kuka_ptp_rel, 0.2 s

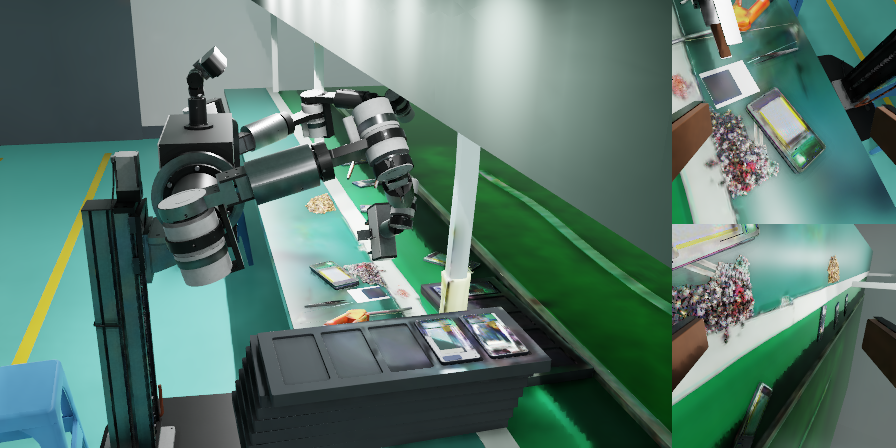R joints 15 94 -35 -79 28 -21 -15, 437 66 157, -8 88 -46, -4 46 89, 74. L joints -13 60 8 -73 34 -87 -117, 443 217 279, -42 -57 -71, -90 36 24, 74. Camera 84 -1769 878, 13 93 -34, 99 -14 0

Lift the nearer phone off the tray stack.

R: PTP_REL {A1 0.08, A2 -5.56, A3 3.51, A4 -4.34, A5 8.67, A6 9.46, A7 -4.39}
R: GRIP(73.6)
